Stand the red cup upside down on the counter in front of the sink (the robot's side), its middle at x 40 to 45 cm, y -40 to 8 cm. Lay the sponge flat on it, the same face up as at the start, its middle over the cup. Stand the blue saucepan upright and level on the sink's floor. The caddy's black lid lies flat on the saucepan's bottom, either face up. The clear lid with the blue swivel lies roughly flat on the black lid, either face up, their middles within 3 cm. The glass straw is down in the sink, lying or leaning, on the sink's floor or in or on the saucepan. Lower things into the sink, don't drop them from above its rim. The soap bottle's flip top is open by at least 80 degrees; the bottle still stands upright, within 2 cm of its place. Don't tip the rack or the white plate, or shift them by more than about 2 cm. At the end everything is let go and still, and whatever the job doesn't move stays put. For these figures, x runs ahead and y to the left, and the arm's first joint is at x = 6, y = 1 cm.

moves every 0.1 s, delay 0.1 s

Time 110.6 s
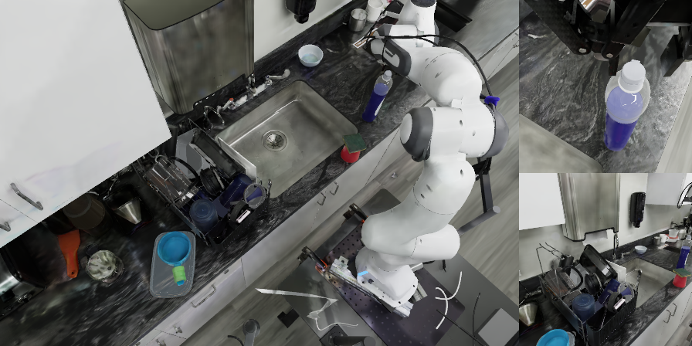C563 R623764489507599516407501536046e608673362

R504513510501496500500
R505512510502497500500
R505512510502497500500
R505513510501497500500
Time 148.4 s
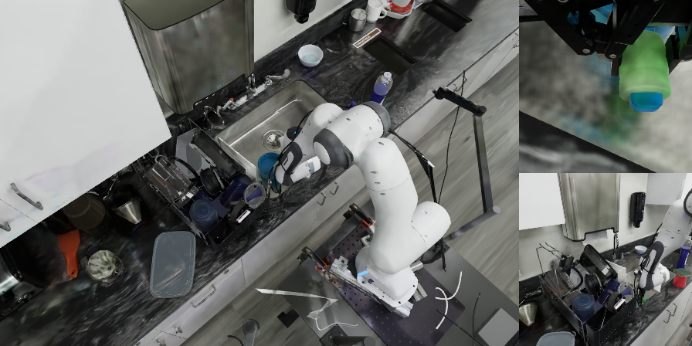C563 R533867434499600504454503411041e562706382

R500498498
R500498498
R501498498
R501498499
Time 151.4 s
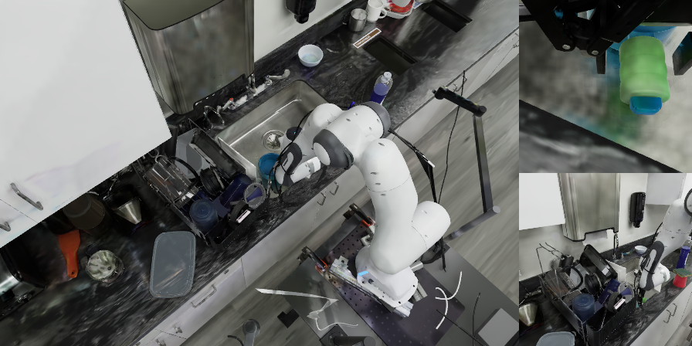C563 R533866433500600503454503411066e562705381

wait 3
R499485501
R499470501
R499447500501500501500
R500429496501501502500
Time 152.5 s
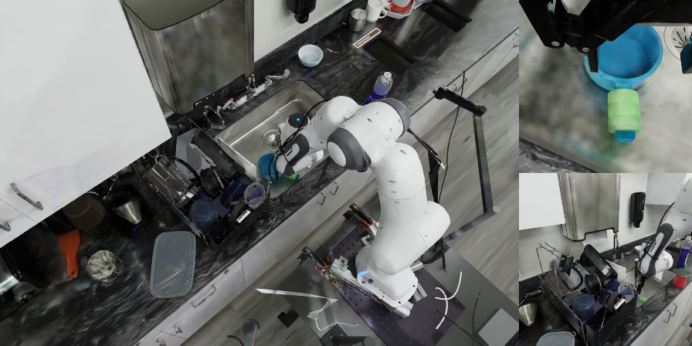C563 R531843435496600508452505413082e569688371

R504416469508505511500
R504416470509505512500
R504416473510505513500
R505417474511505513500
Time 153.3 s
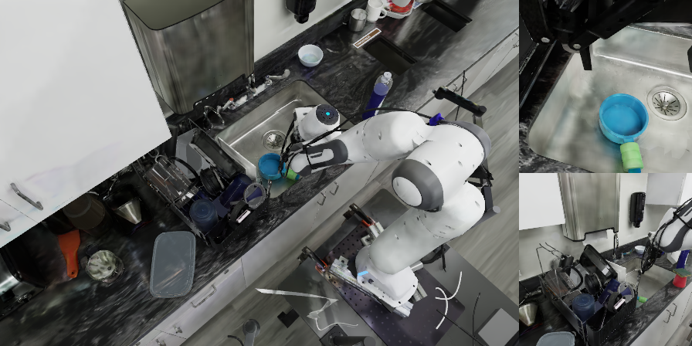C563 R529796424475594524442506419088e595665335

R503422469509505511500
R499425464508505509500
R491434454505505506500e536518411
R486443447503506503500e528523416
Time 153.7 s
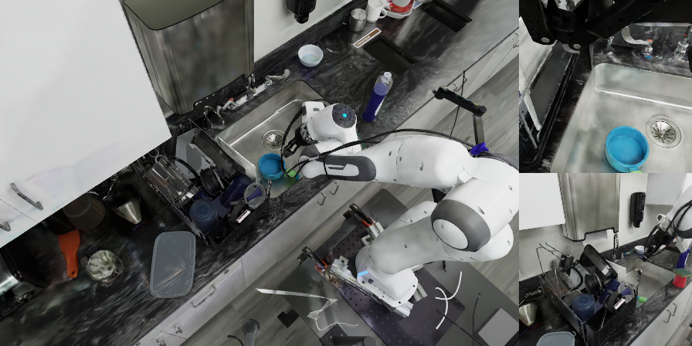C563 R525771415466588532437504422088e610666312

R485461448501505500500
R485475453499505498500
R486485459498504497500
R492493474498504498500
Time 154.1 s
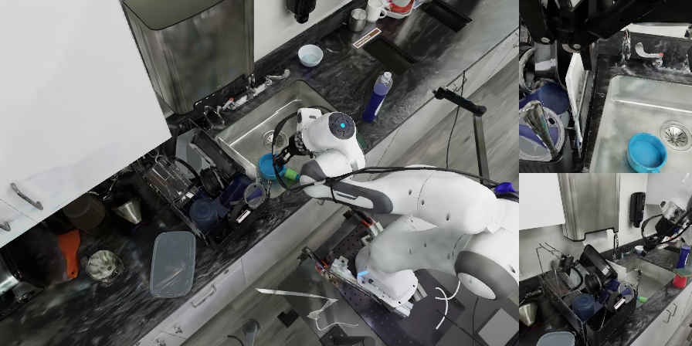C563 R519760398467589532434503425088e617670295

R488495475498503498500
R483495473497502498500
R477494466496502497500
R479494473497501498500
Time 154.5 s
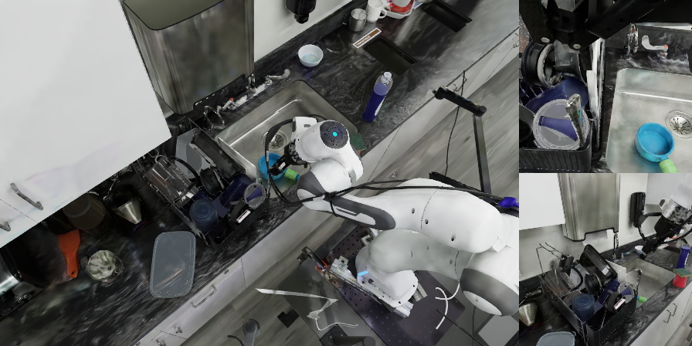C563 R516759389471591530432503426088e618673290

R477496470
R477499468498501499500
R474502462
R479502470
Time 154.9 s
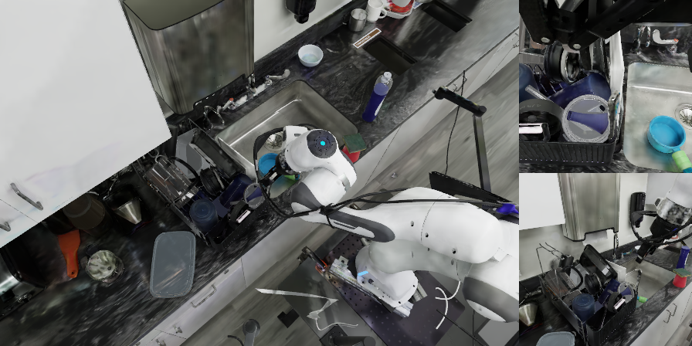C563 R510759379473592528432502427088e618674289

R479505470
R478509469500499501500
R476512464
R479510472
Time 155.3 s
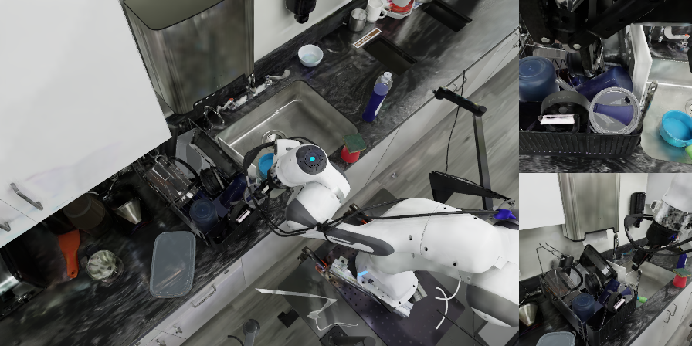C563 R505761369473592528432502427088e619674287

R479514472502498502500
R477518472503497504500
R474523468504497505500
R480521475503497504500
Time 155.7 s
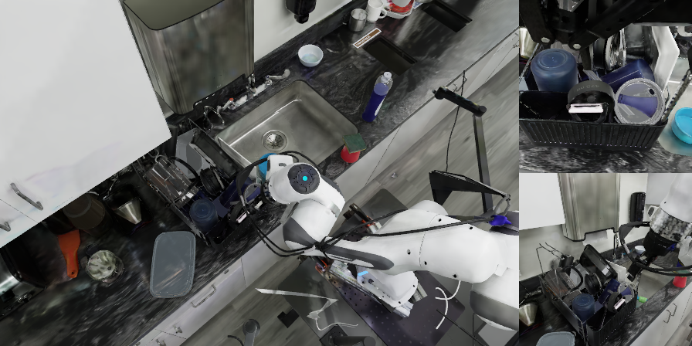C563 R500764360472591529433503426088e619675286

R480525478503498503500
R480526483502498504500
R479527484502498504500
R480527487502498503500
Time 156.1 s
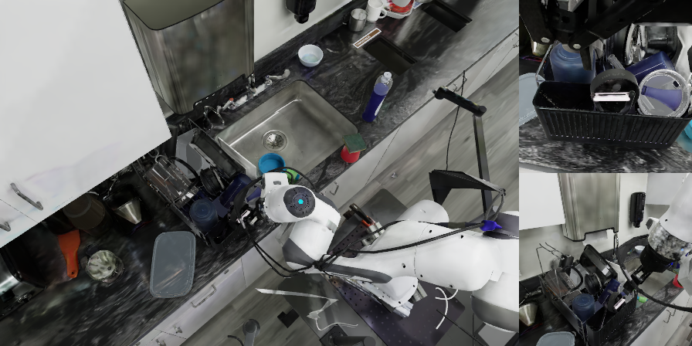C563 R496770353470590531434504425088e617675286

R484521492501498503500
R486518500
R488516505
R489516508
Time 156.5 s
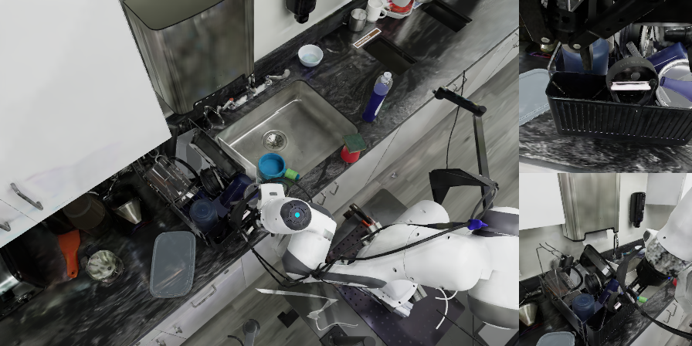C563 R493775350468589531435503424088e613673288

R489516508
R490515507
R490514506
R490513506
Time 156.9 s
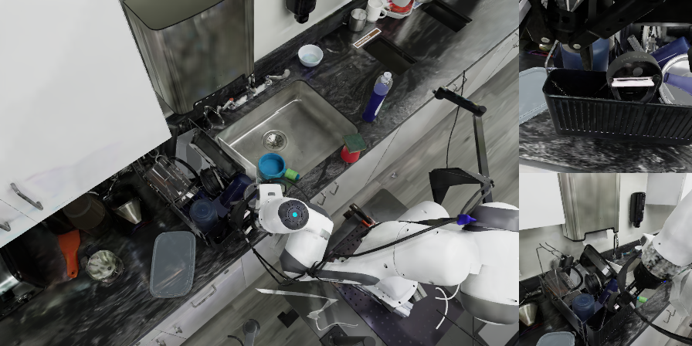C563 R492779351468589531435503424088e610672289

R490511506
R491508505
R492506505
R492504504
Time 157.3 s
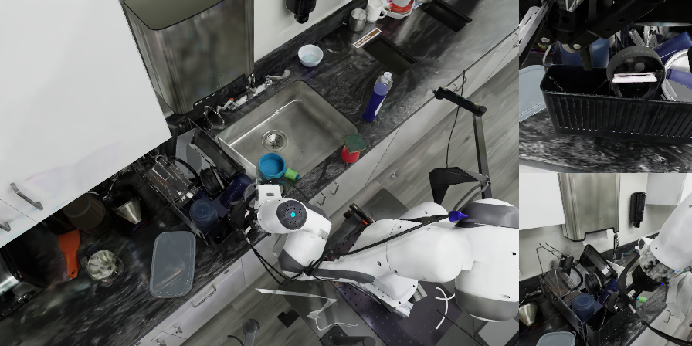C563 R491781351468590531435503424088e607671290

R493503504
R493502503
R493502503
R494502503
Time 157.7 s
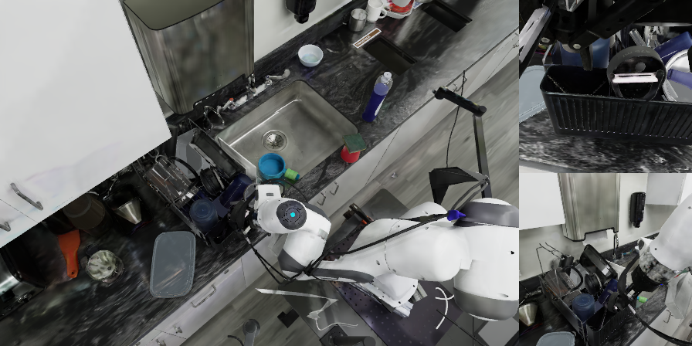C563 R491781352467589531435503424088e606671291

R496502502
R497501501
R498500500
hold
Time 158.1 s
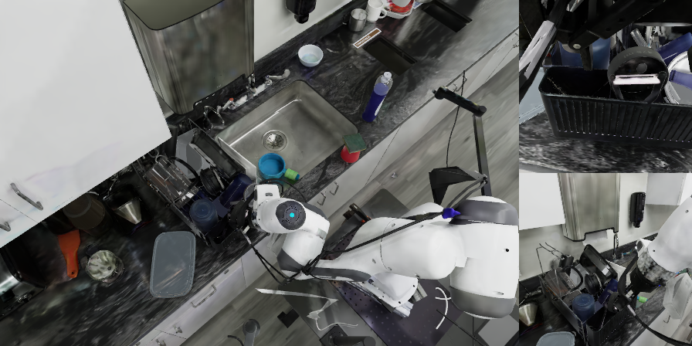C563 R490782352467589531435503424088e605671292

hold
hold
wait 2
R498507505
R496513510499500501500
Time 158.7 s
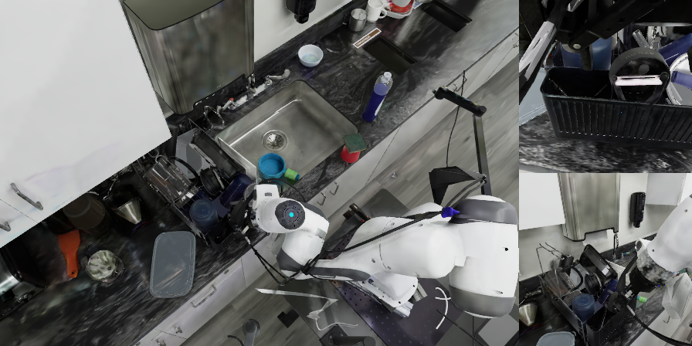C563 R489782352466589531436503424088e603670293

R495518513
R496517510497501502500
R496517507
R496515504
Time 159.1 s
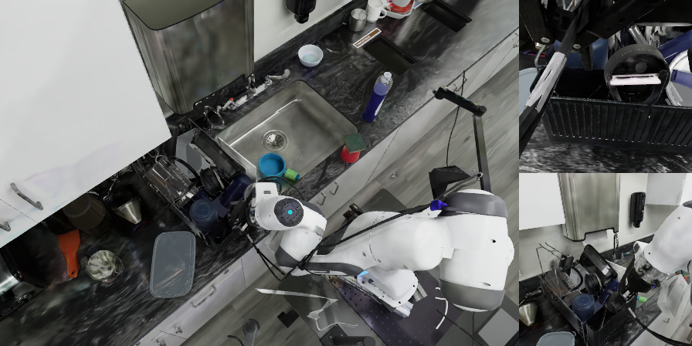C563 R488786356465589531435501424088e599669296

R496514502
R496512502
R495511502
R495510502
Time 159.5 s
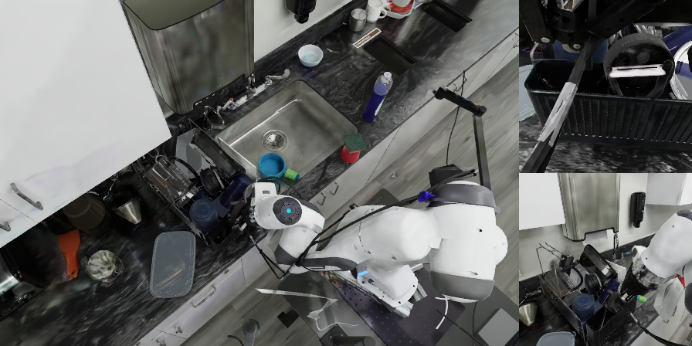C563 R487789357465589530435501424088e595668299

R495510503
R496508502
R497505501
R498503500
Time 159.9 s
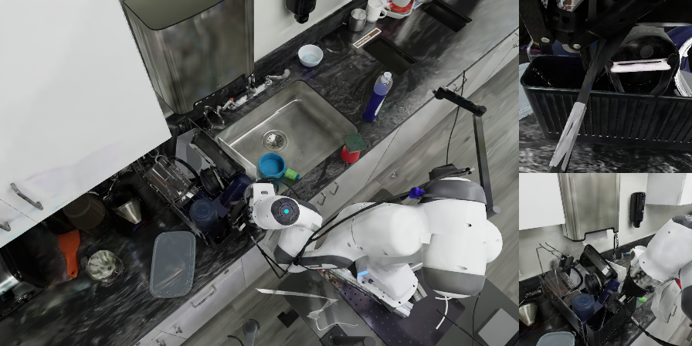C563 R486792357465589530435500424088e592668301

hold
hold
hold
hold
